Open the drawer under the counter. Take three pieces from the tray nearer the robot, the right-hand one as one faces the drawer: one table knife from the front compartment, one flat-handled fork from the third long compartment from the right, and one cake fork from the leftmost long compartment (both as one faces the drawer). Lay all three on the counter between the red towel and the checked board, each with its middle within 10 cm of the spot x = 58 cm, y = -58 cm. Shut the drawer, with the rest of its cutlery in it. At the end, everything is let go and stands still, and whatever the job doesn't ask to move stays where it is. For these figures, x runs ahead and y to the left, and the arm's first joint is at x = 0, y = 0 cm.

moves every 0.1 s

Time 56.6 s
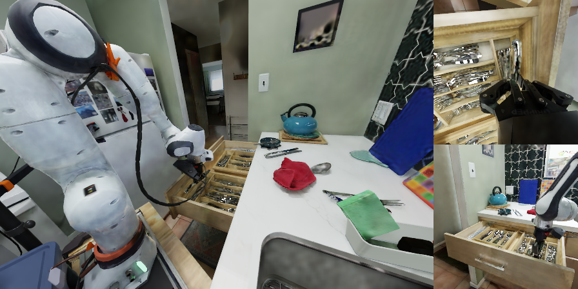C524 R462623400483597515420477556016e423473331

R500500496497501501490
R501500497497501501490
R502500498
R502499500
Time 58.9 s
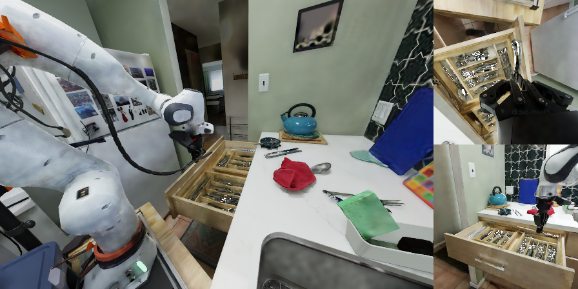C524 R469583397485598513427481566016e400474310

R558431479500517498490
R569444477499521498490
R579462476498523499490
R585474477498523499490
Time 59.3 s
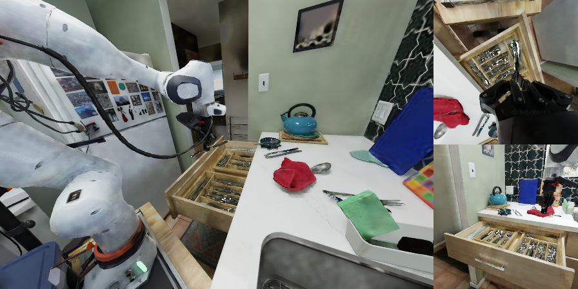C524 R489565388493599514443485580016e398475310

R589488478498522500490
R592497480498521501490
R595503481499520501490
R598505482499520500490
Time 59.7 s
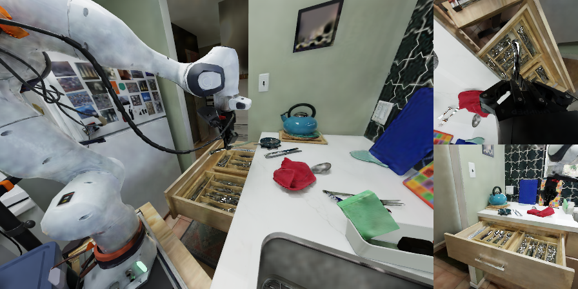C524 R513561377498599513463487592016e409473316

R601506482499519499490
R602507483499519498490
R603507483499519498490
R604507483499519497490
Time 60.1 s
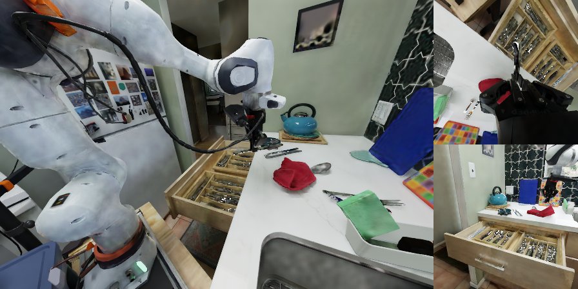C524 R540561368502599511483489598016e427473322

R605507483499519497490
R606507483499519497490
R606507482499519497490
R606508482499519497490
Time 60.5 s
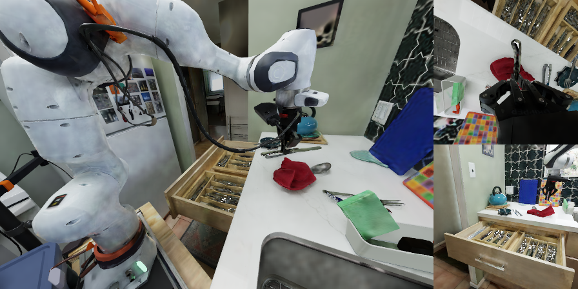C524 R567561359508599509503491600016e446478326

R605508481499519498490
R605508481498519499490
R605510481498520499490
R602511483498519498490
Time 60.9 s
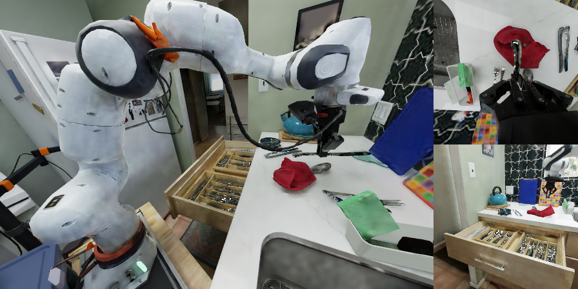C524 R593562348510599505525493597016e466490329

R581512492499513498490
R575520498499510496490
R570526502500509496490
R553547506500506497490
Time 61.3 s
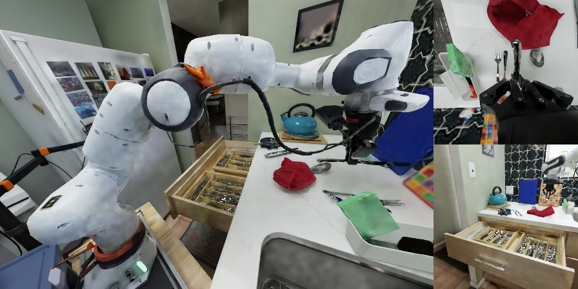C524 R611567342511599501538495592016e483508329

R542566508501503498490
R529572511
R521569514502499497490
R515552516502498497490
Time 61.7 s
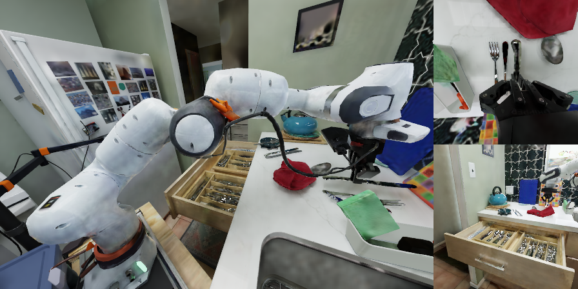C524 R618585340511599499541496591016e491520329

R509538516502498497490
R505527516503498498490
R503521516503498498490
R502516516503498498490
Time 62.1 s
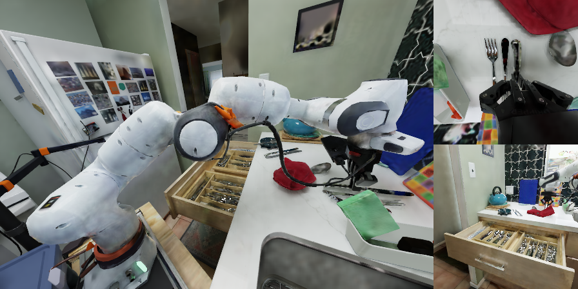C524 R619593340512599499541496591016e492523329

R502513516503498498490
R502511517503498498490
R502510517503498498490
R502509517503498498514
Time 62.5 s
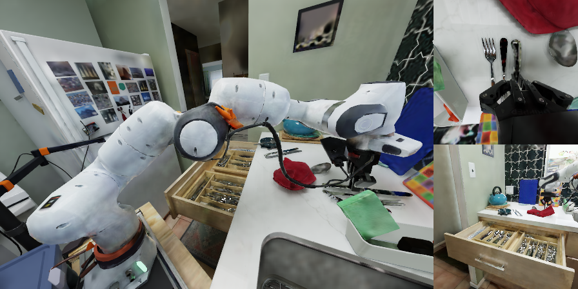C524 R620595342513599500541494591016e492523330

R500508513502498499513
R500505507501498500513
R500502502500498500505
hold
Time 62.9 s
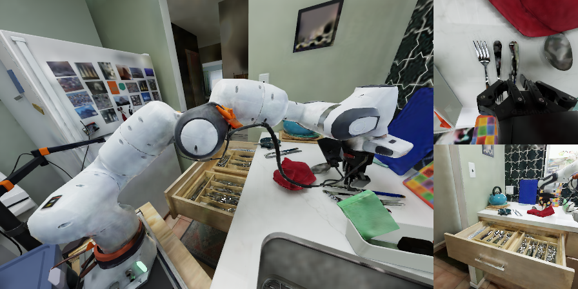C524 R620596345513599502540493591029e491523331

R500500498
hold
hold
hold
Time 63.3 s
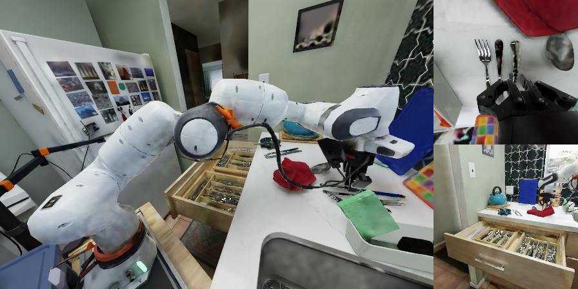C524 R620596344513599502539493592028e491523331

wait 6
R500494500
R500488500
R500470500
R500453500
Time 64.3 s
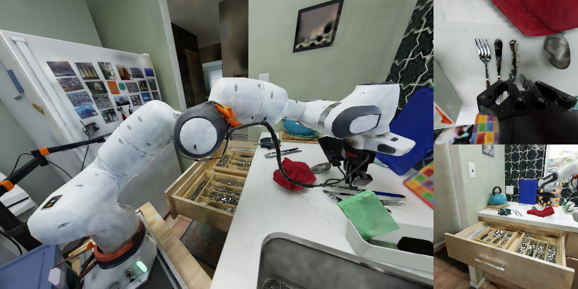C524 R620593345514599502539493592028e491522331

R494431503
R490416505
R477428516498499501500
R474451518497499500500
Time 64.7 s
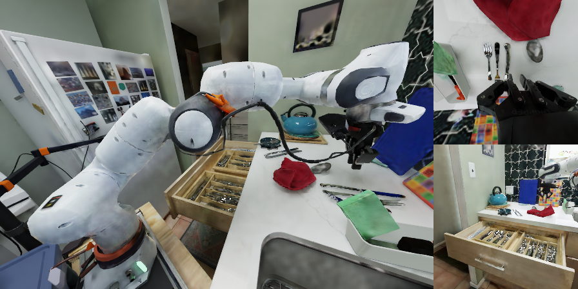C524 R618571348515599503537491593028e488517331

R457468530494497500500
R439486541491495500500
R426494549489494500500
R415499554488494499500
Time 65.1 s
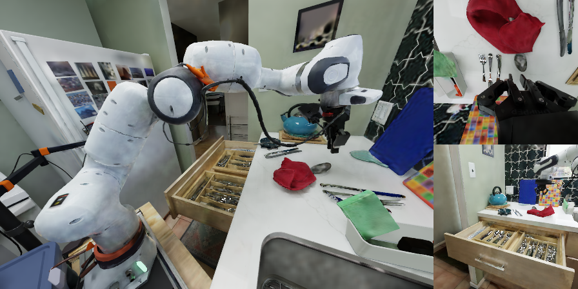C524 R607564364518598498530496595028e477503337

R408505552488494500500
R407507549489494499500
R411505547489494498500
R414501546490494497500
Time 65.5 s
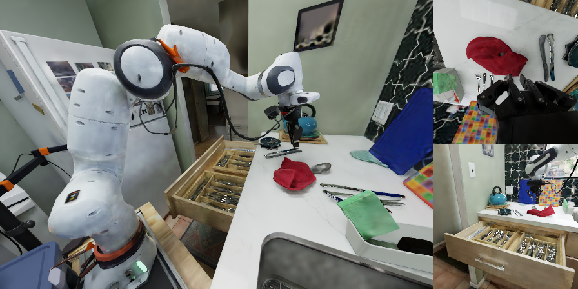C524 R582566383518598490521506597028e460489342

R417499548490493496500
R420499550490493495500
R422500550490493494500
R424502549490493494500
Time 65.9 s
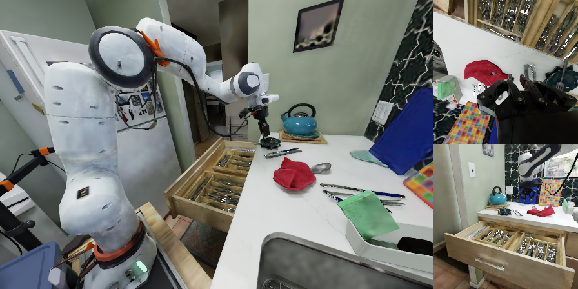C524 R557567401521596483512515598028e447482343

R425503548490492494500
R425505545487490493500
R425505543485488493500
R425507541483486492500
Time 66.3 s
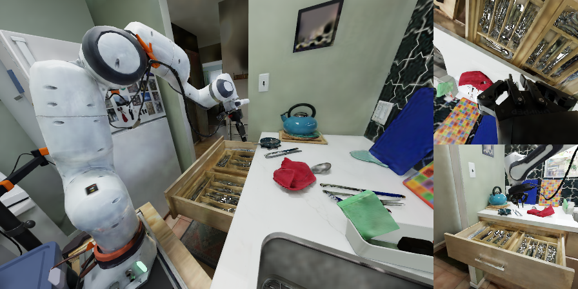C524 R533571418527593476499526597028e439480345

R426508541482485492500
R428509540482485491500
R429510540482485491500
R431513542482485490500
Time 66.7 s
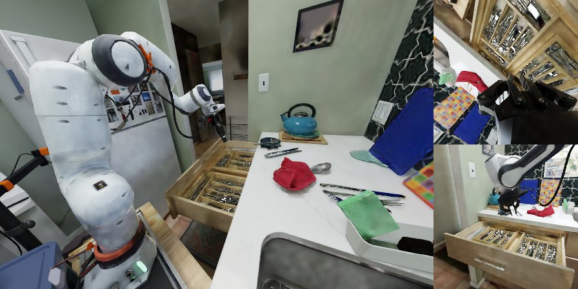C524 R507575430537586466483542589028e433480349

R433515544482485490500
R434517547482485490505
R435516551483486490505
R435515555483486491500
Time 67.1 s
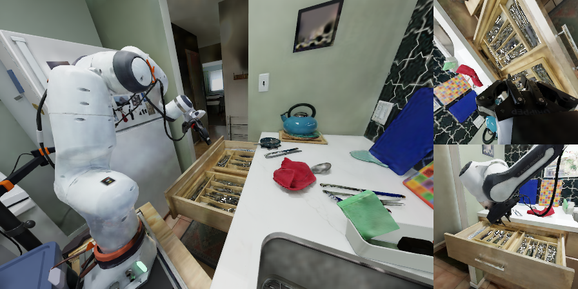C524 R482582441550577460470558575033e429485359

R435515558484486491500
R436520559483485490500
R436526559483485490500
R444542554481483490500
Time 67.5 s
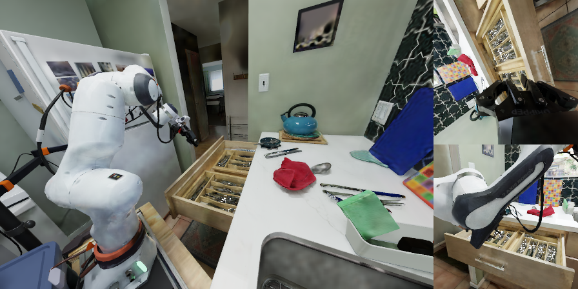C524 R459589454562566459462572558033e423495374

R451556550480482491500
R469572540479482491500
R482581532480482491500
R495577525482485492500
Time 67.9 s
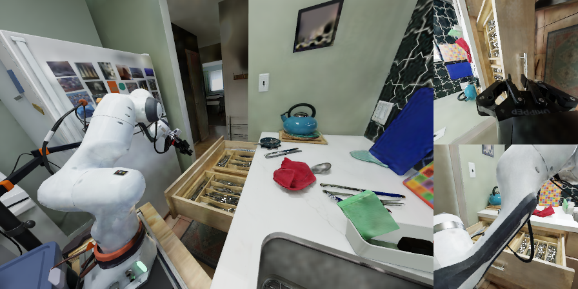C524 R446611462575554461457584532033e416513388

R502567520485488492500
R505546518490492493500
R506528518494494495500
R505510517497497496500
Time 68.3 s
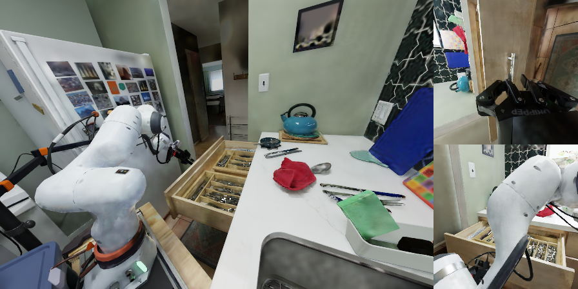C524 R445628463581546463457589517033e413526394

R505499516500499497500
R505494515501500497500
R506493513501500496500
R506494511501500496500
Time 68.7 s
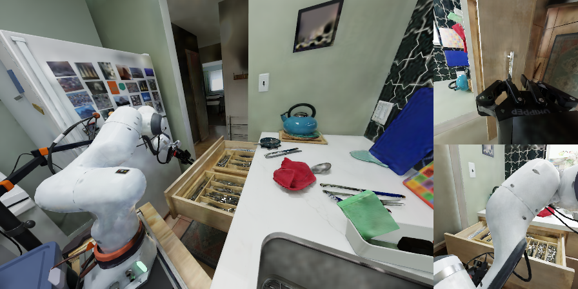C524 R445628465581546464457589517033e412528395

R506495510501500496500
R504496509501500497500
R502497507
R501498505
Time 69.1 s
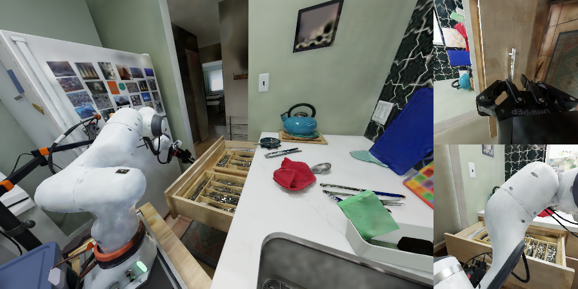C524 R447628467582544464459590517033e412530395

R500498503
hold
hold
hold
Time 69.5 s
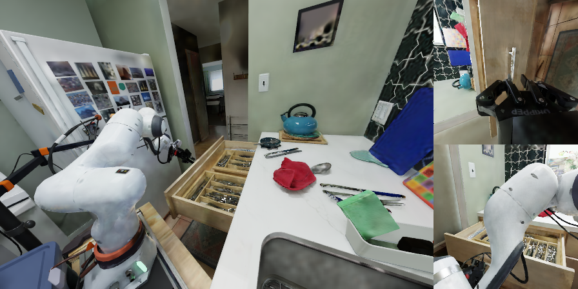C524 R447627467582544464460590517033e412531396

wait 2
R505502496
R511505494
R523512488
R533518482
R535521482
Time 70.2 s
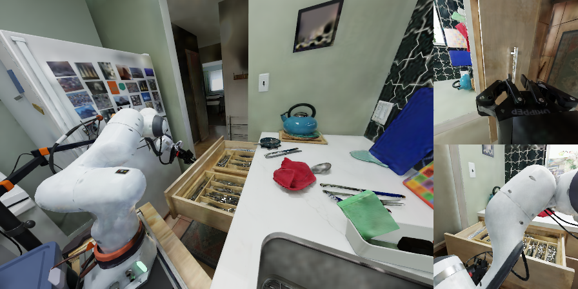C524 R452629465583542463461591516033e414531396

R533520482
R526515485
R519511487503499501500
R510506491504499501500
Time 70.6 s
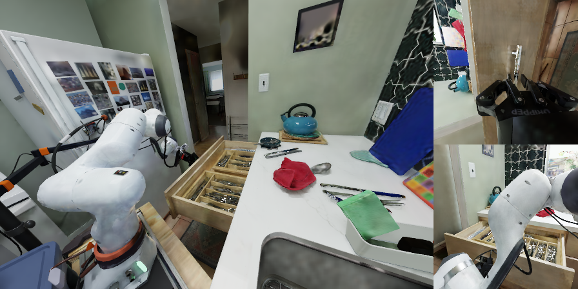C524 R461634462583541462461591514033e418531396

R504503493504499501500
R500501495504499502466
R499500496504499502466
R499499496504500502470
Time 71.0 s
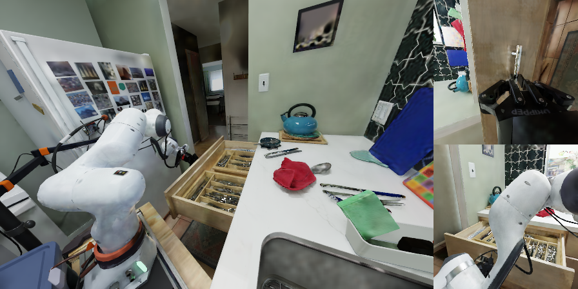C524 R461635461583541462461591515016e418531396

R500499496504500502479
R500500494503500502488
R500500494502500501487
R500500494501500501488
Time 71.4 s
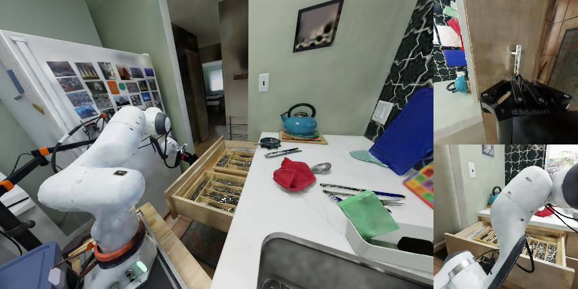C524 R461635462583544465459590517012e419528395

R500500494
R500500494
R500500494
R499500495
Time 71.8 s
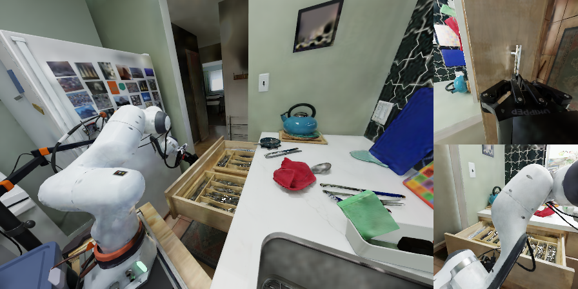C524 R462635461582545466459589518012e419527394

R501500494
R503499493
R510500490
R516500487
R525500483
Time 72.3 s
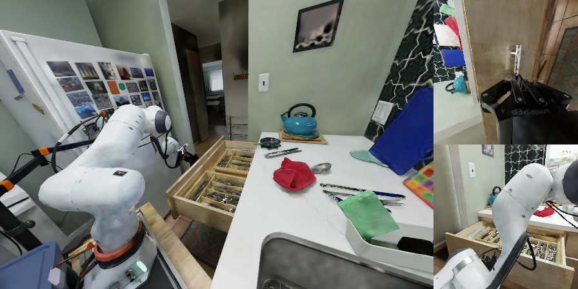C524 R464635461582545466459589518012e420526394

R533500480
R543500475
R551500472
R561499468
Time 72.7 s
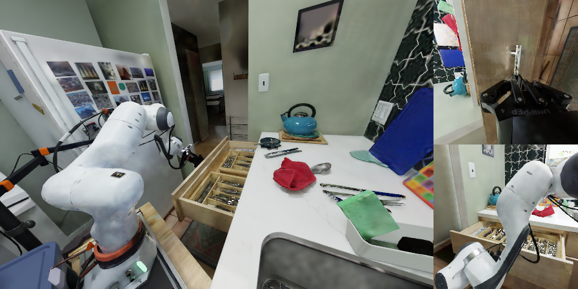C524 R474635456582545466458589518012e425522392

R568499465
R575499461
R580499459
R582499458
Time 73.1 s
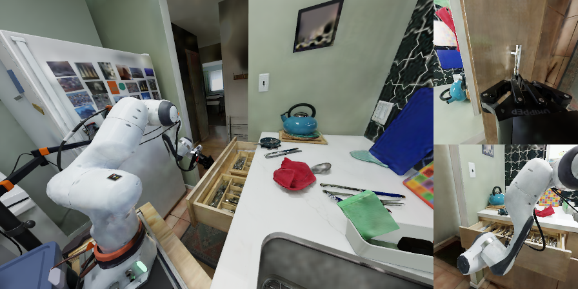C524 R495635447582545466458589518012e434517388

R583499458
R581499459
R578499460
R571499463
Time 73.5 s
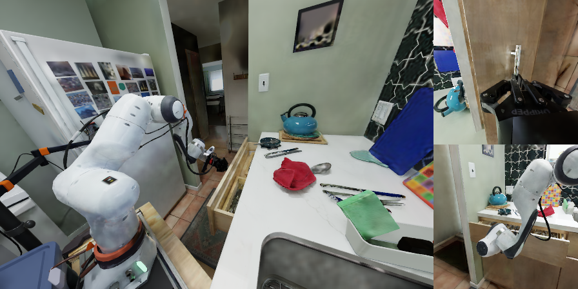C524 R519635436582545466459589519013e443514384

R565499465497501499490
R557499469497501499490
R550499472497501499490
R541499475497501499490
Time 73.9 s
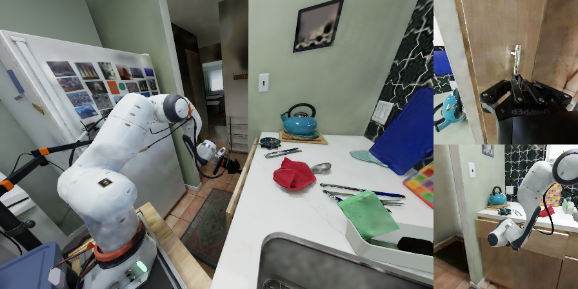C524 R538635429583545467459589520013e450514381

R536499478496502499490
R529499481496502499490
R524499483496502499490
R520499485495502499490
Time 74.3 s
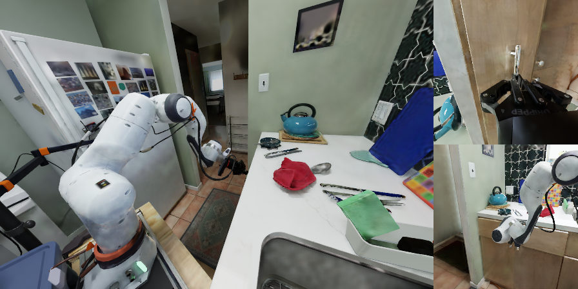C524 R545635425583546468458589520013e453514379

R517499486495502499490
R515499486495503498490
R515499487495503498490
R516499486495503498490
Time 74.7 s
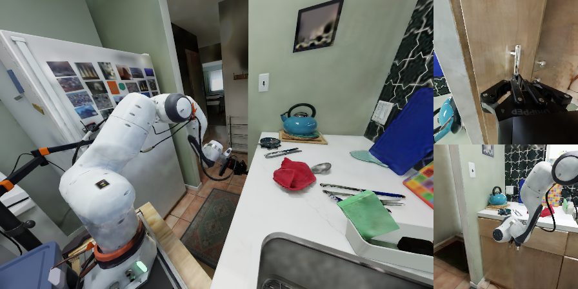C524 R547635425582547468458588520013e453514379

R517499486495503498490
R518499485495503498490
R519499485495503498490
R518499485495503498523
R516499486495503498523
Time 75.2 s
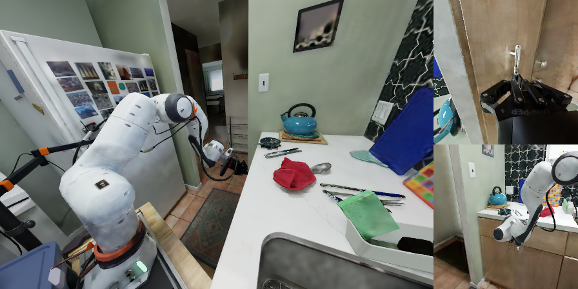C524 R548635423582547467458588521017e454514378

R515499487494502498523
R510500495496501499514
R509498499496501498505
R508499502496500499500
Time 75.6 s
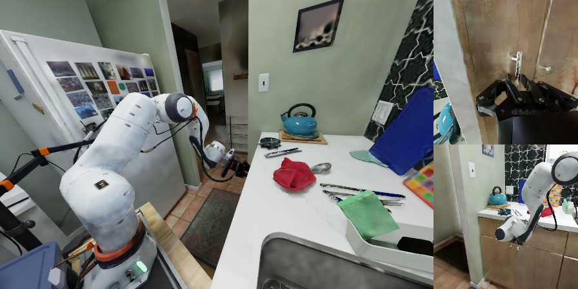C524 R550635420582545465459589519035e455514378

R506500505497500499500
R505501506
R505501506
R505501506
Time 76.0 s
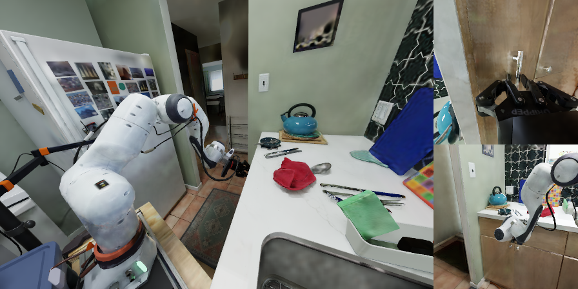C524 R550635420582544464459590517035e455514378

R504501504
R503502502
R499500502
R494498502
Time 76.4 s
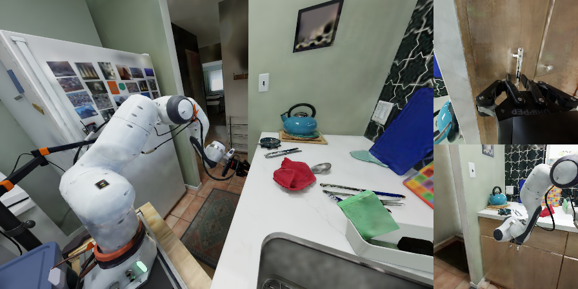C524 R551635421582543464460590517035e454516379

R484493505500500500508
R475489509500500500508
R460482515500500501528
R447476520501499501522
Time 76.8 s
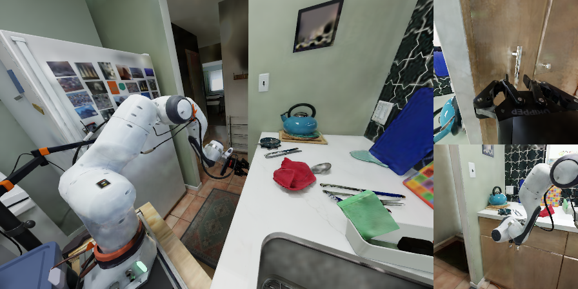C524 R547633424583542463461591517051e452515380

R442472520501499501535
R442471516501499502526
R452476507500500502523
R462481500500500503514
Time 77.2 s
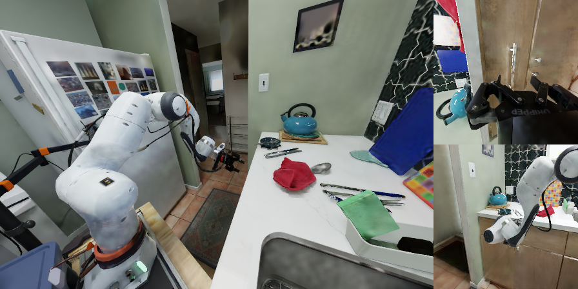C524 R536626432583542464462591517085e447512381

R474488494500500502505
R481492491
R484495490
R484495491
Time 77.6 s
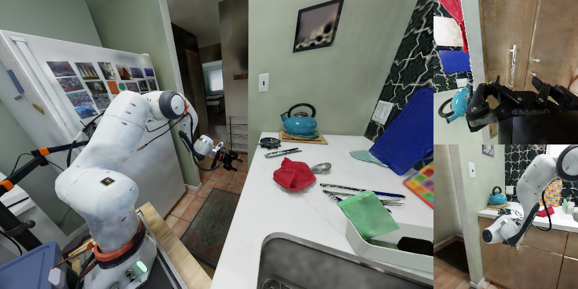C524 R534625432583542463462591517087e446511381

R484495492
R484495493
R485495493
R488497493
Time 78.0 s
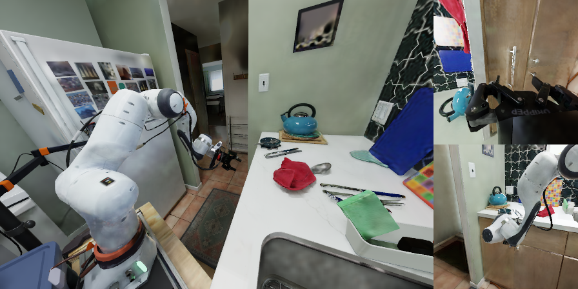C524 R531624432583543464461590516087e445508379

R493500493
R498502495
R501504497
R502504500
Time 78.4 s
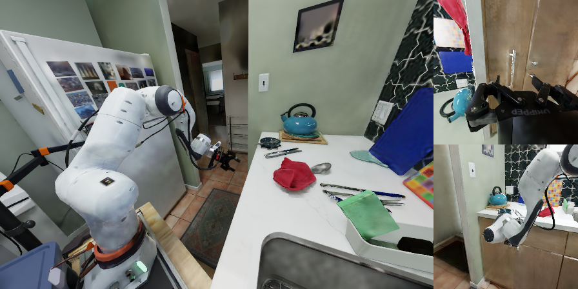C524 R529623430582543463460590517087e444506378

R502503502
R502502504
R502502504
R502502504
R502502504
R502502504
R502502504
R502502503
R502502503
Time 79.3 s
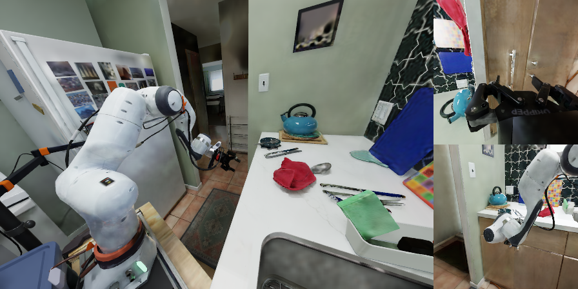C524 R529623430582543463460590517087e444507378

R502502502
R501502502
hold
hold
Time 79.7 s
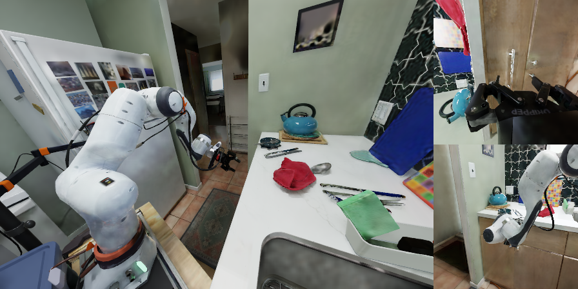C524 R530624430582543463460590517087e445507379

hold
hold
hold
hold
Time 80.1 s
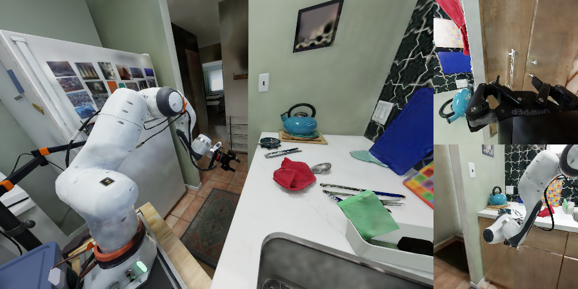C524 R530624430582543463460590517087e445507379

done
